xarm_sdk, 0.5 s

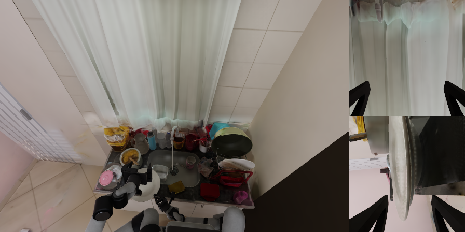R 270 209 48, 60 76 -26, -16 -21 -96, 52. L 274 250 555, 94 -2 -35, 1 100 -1, 89. Camera -64 71 1277, 68 4 -73, 8 -100 2
right.set_servo_cartesian([270.2, 209.0, 47.7, -105.2, -0.5, -38.0])
right.set_gripper_position(491)
left.set_servo_cartesian([273.8, 249.9, 555.3, -177.9, 69.3, -178.8])
left.set_gripper_position(845)

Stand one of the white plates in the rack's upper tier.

right.set_servo_cartesian([280.6, 222.0, 47.4, -105.2, -0.1, -37.9])
right.set_gripper_position(279)
left.set_gripper_position(844)
